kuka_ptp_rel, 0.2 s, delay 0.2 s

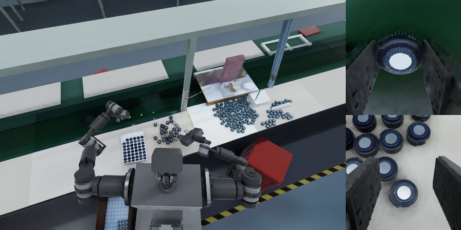R joints 135 -79 21 104 23 -75 -143, 434 -103 59, 50 40 -76, 63 -77 1, 37. L joints -139 -71 140 -65 -39 80 154, 583 401 29, 24 -2 -97, 11 99 1, 30. Camera -134 -15 1278, 52 0 -86, 2 -100 1

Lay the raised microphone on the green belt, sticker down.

R: GRIP(36.4)
L: PTP_REL {A1 0.65, A2 -0.39, A3 0.25, A4 1.09, A5 0.40, A6 -1.47, A7 0.19}
L: GRIP(18.4)
